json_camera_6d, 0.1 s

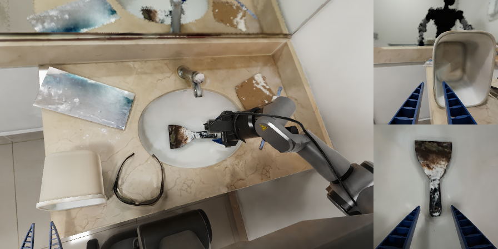R 103 27 858, -50 17 85, -8 -99 15, 55. L -325 234 518, -6 -98 20, 96 0 29, 33. Camera 718, 29 -30 -91
{"right": {"position": [0.103, 0.027, 0.858], "rotation": [-0.862, -0.010, -0.506, -0.077, -0.986, 0.150], "gripper": 0.055}, "left": {"position": [-0.325, 0.234, 0.518], "rotation": [0.281, -0.211, -0.936, 0.958, 0.004, 0.287], "gripper": 0.033}}

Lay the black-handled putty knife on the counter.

{"right": {"position": [0.085, 0.035, 0.887], "rotation": [-0.863, -0.011, -0.506, -0.078, -0.985, 0.154], "gripper": 0.054}, "left": {"position": [-0.325, 0.234, 0.518], "rotation": [0.282, -0.209, -0.936, 0.958, 0.004, 0.287], "gripper": 0.034}}
